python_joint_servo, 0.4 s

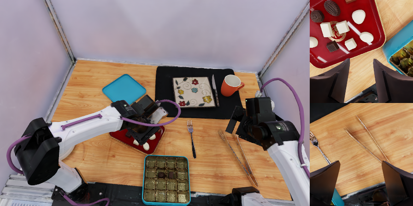R joints 10 59 58 -57 18 26, 234 -305 190, 55 -23 -80, -36 -93 2, 84. L joints -45 88 64 -45 0 0, 219 83 104, 24 -26 -94, -71 -70 1, 46. Camera -110 20 847, 56 2 -83, 8 -100 3
right.servo_j([0.178, 1.025, 1.018, -1.004, 0.319, 0.451])
right.gripper.move(0.084)
left.servo_j([-0.792, 1.537, 1.110, -0.788, 0.000, 0.005])
left.gripper.move(0.046)

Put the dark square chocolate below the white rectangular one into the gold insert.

left.servo_j([-0.518, 1.577, 0.991, -0.626, -0.040, -0.097])
